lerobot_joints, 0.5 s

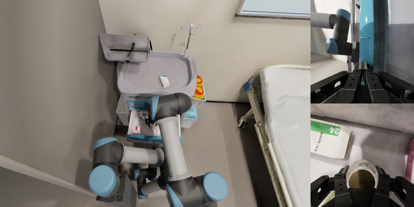R joints -164 -17 82 -141 -89 185, 554 47 -318, -23 -5 -97, -18 98 0, 48. L joints -260 36 83 -194 36 -17, 378 28 -304, 82 0 58, 58 0 -82, 1. Camera -119 31 1008, 57 0 -82, 4 -100 3
{"right_j1.pos": -164.4, "right_j2.pos": -17.0, "right_j3.pos": 81.8, "right_j4.pos": -140.9, "right_j5.pos": -88.8, "right_j6.pos": 185.2, "right_grip.pos": 57, "left_j1.pos": -259.7, "left_j2.pos": 36.4, "left_j3.pos": 82.6, "left_j4.pos": -194.5, "left_j5.pos": 36.4, "left_j6.pos": -17.5, "left_grip.pos": 2}

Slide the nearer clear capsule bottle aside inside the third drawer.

{"right_j1.pos": -164.7, "right_j2.pos": -16.4, "right_j3.pos": 81.5, "right_j4.pos": -140.9, "right_j5.pos": -88.9, "right_j6.pos": 185.0, "right_grip.pos": 10, "left_j1.pos": -259.7, "left_j2.pos": 36.4, "left_j3.pos": 82.6, "left_j4.pos": -194.5, "left_j5.pos": 36.4, "left_j6.pos": -17.5, "left_grip.pos": 0}
